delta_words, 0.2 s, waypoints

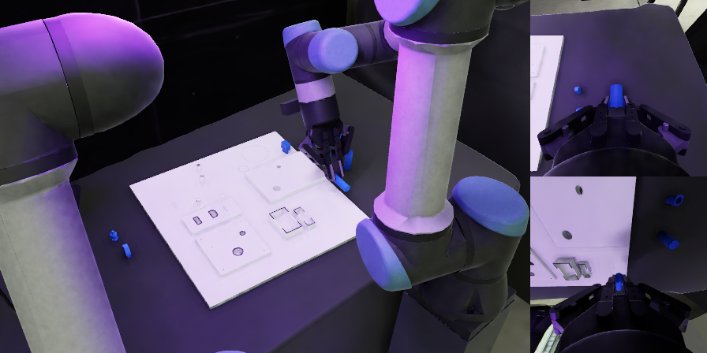R 142 756 899, 25 88 -41, 85 0 52, 13. L -382 762 718, 25 88 -40, -85 0 -52, 26. Camera 835, 0 65 76, 100 0 0

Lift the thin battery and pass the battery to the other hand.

R up 11 close 13 L right 0 tipaway 0 open 1
